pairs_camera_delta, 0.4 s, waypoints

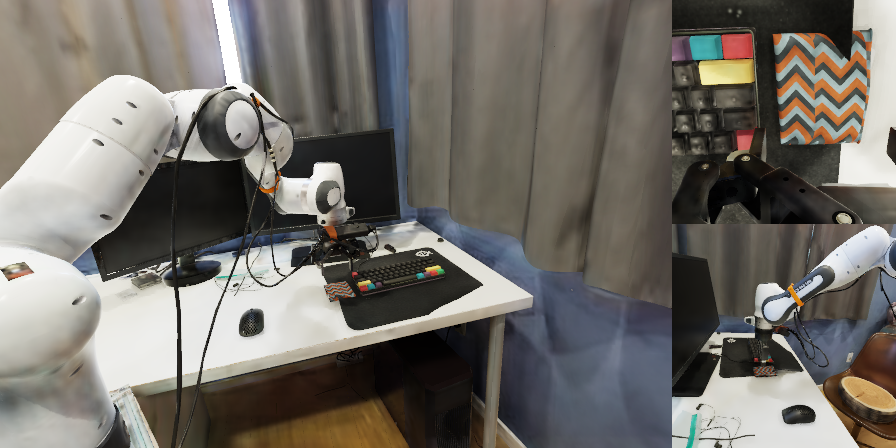R 4 154 1033, 9 95 31, -97 15 -18, 88. Camera 533, -9 -94 -32

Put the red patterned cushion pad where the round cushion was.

position x=-3 y=+47 z=+15 rotation rx=+0.9 ry=+0.1 rz=-3.6 grip=-1
